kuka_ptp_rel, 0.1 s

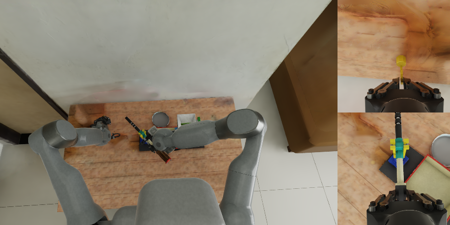R joints 48 73 -98 108 145 -25 37, 412 43 112, 20 19 -96, 67 -74 -1, 25. L joints 133 64 -39 -90 24 27 16, 628 356 66, 69 16 -71, -22 98 0, 10. Camera 48 -18 1272, 44 -2 -90, -4 -100 0

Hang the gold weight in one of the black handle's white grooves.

R: GRIP(0.0)
L: PTP_REL {A1 0.04, A2 0.02, A3 -0.02, A4 0.09, A5 0.01, A6 -0.02, A7 -0.02}
L: GRIP(0.0)
